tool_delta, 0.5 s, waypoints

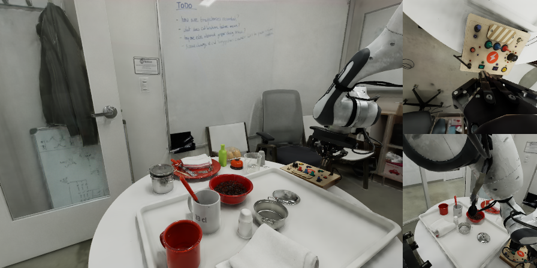R 542 345 745, -3 98 20, -67 -17 72, 0. Camera 415, -1 25 97, 100 3 0

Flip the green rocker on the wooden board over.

R505498517500500500500
